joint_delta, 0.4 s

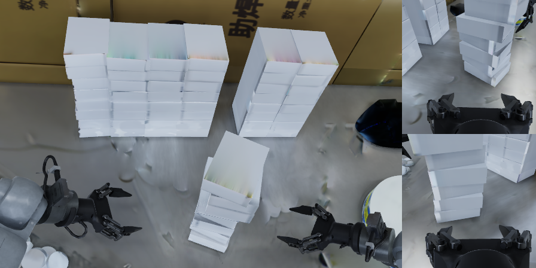R joints -48 7 -34 109 50 9 -13, 375 -199 104, 47 67 -58, 82 -58 1, 89. L joints 58 -37 -13 -94 -18 8 60, 408 183 132, 21 -79 -58, -97 -26 -1, 89. Camera -4 202 1010, 58 -19 -79, -11 -98 15

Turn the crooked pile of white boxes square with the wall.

R486538486512474487556500 L338407610639569427612500
